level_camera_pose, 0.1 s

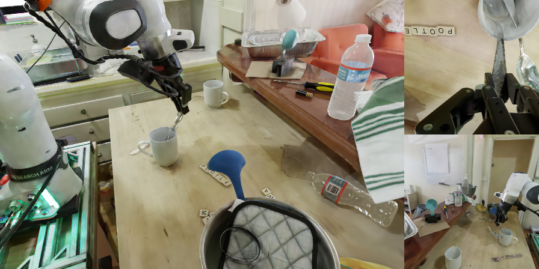R -72 333 617, 22 97 9, -65 8 76, 23. Camera 496, -3 57 82, 100 5 0
R482583404522597509435508576023

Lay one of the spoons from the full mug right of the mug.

R479580403532594509443512581000
